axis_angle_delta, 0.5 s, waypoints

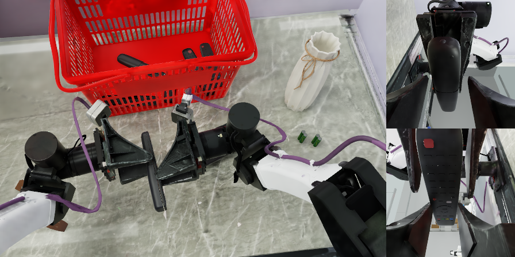R 242 62 210, -26 97 0, -1 -1 -100, 35. L 271 87 211, 25 -97 0, 1 0 100, 60. Camera 14 0 870, 44 0 -90, -1 -100 0

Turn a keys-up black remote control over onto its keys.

right position: 0.0 0.0 0.0; rotation: 0.38 -0.91 0.17 0.2; gripper: 0.0
left position: 0.1 0.0 -0.1; rotation: 0.25 0.49 0.84 0.4; gripper: 0.6
